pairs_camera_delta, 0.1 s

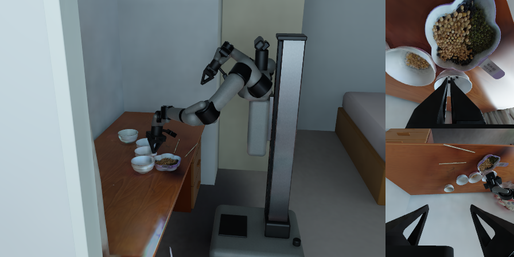R 59 -258 2083, -57 77 29, -11 28 -95, 89. L -193 113 1896, -14 96 26, 55 29 -79, 5. Camera 845, 0 -94 -34

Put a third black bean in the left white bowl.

L: position x=-23 y=+10 z=-25 rotation rx=-0.6 ry=+1.2 rz=+0.6 grip=-4
